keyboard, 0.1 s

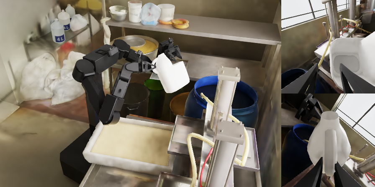R 82 762 1408, 96 11 25, 27 -55 -79, 20. L 247 750 1500, 47 18 -86, -88 21 -43, 42. Base. Camera 1246, 0 56 83, 100 0 0

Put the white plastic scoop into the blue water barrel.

R> x20 L> d4 f1 s17 e1 x7
